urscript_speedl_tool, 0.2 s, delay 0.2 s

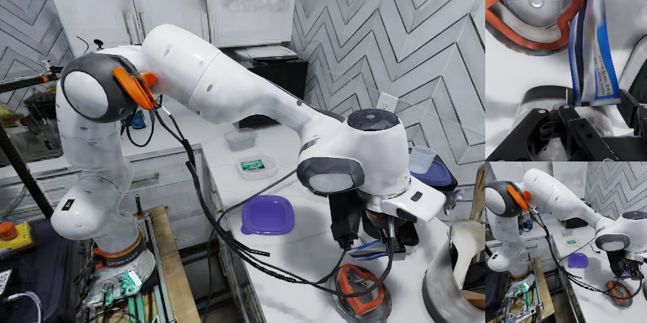R 326 475 330, 38 93 -3, 19 -5 98, 48. Camera 602, -1 57 82, 100 2 0

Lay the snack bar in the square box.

speedl(in_tool([0.073, 0.119, -0.026, -0.04, 0.12, -0.17]), a=5)
rq_move(117)
